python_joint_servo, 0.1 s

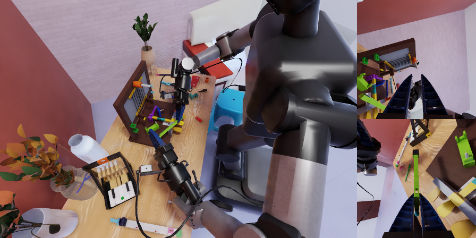R joints -36 -40 43 -90 -98 55 -102, 323 29 136, -4 83 -56, 53 -46 -71, 12. L joints -9 66 -48 -91 38 -59 3, 390 205 282, 69 -67 27, -35 3 94, 21. Camera 220 458 796, 13 -55 -83, -97 -22 -1
right.servo_j([-0.622, -0.699, 0.751, -1.568, -1.715, 0.956, -1.781])
right.gripper.move(0.012)
left.servo_j([-0.148, 1.155, -0.846, -1.593, 0.660, -1.025, 0.047])
left.gripper.move(0.021)

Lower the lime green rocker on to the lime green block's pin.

right.servo_j([-0.708, -0.682, 0.833, -1.579, -1.491, 0.933, -1.652])
right.gripper.move(0.000)
